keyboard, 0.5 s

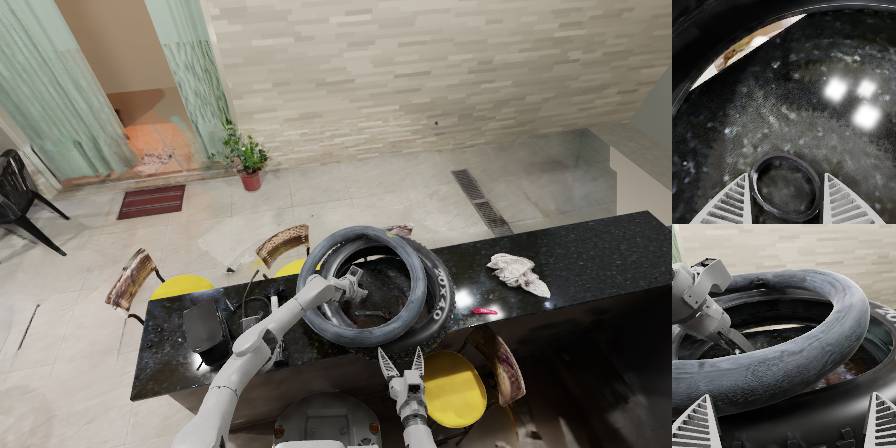R 200 1113 421, -1 35 94, 100 0 1, 119. L 87 1246 735, 32 81 49, 84 0 -54, 53. Camera 1269, -1 75 67, 100 1 0

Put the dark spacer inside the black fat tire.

L> s1 z15
